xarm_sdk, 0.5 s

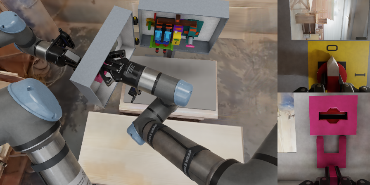R 564 257 1210, 36 93 -1, -93 36 0, 13. L 579 303 1117, -36 -93 0, 1 0 100, 21. Camera 247 80 1769, 35 5 -94, 5 -100 -3
right.set_servo_cartesian([563.8, 257.4, 1209.8, -172.3, 89.2, -103.4])
right.set_gripper_position(121)
left.set_servo_cartesian([578.7, 302.6, 1116.6, 89.8, 0.6, -21.0])
left.set_gripper_position(203)

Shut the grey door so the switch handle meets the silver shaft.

right.set_servo_cartesian([563.8, 257.4, 1209.7, -171.9, 89.2, -102.9])
right.set_gripper_position(0)
left.set_servo_cartesian([578.9, 303.7, 1118.1, 89.9, 0.4, -20.9])
left.set_gripper_position(206)
